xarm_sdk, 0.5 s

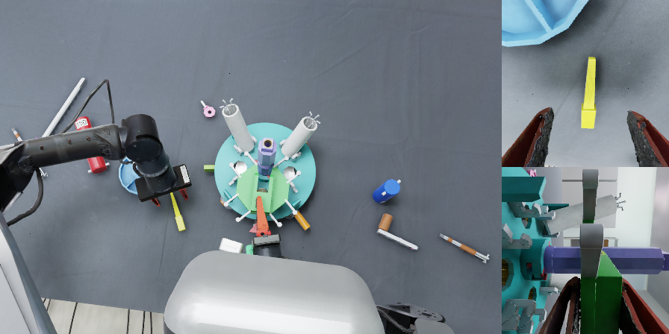R 323 18 137, 97 24 -1, 1 -1 100, 22. L 332 214 48, -27 -12 -96, 41 -91 -1, 52. Camera 159 23 1027, 26 3 -96, 10 -99 0
right.set_servo_cartesian([322.6, 18.1, 137.1, 90.6, -0.5, 104.0])
right.set_gripper_position(223)
left.set_servo_cartesian([331.6, 214.3, 47.6, -179.6, 17.0, 24.6])
left.set_gripper_position(529)

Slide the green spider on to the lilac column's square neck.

right.set_servo_cartesian([327.0, 18.4, 136.2, 90.4, -0.6, 104.2])
right.set_gripper_position(85)
left.set_servo_cartesian([331.8, 214.2, 47.7, -179.6, 17.0, 24.6])
left.set_gripper_position(533)
